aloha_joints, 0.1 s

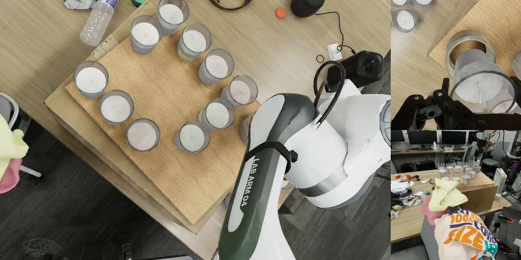R joints -11 16 -26 -98 13 118 -39, 556 -359 384, 14 0 -99, 4 100 1, 68. Camera 447 12 1114, 12 -25 -96, -1 -97 26
[-0.200, 0.284, -0.448, -1.703, 0.219, 2.054, -0.686, 0.85]

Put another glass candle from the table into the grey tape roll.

[-0.202, 0.308, -0.443, -1.765, 0.238, 2.151, -0.719, 0.34]
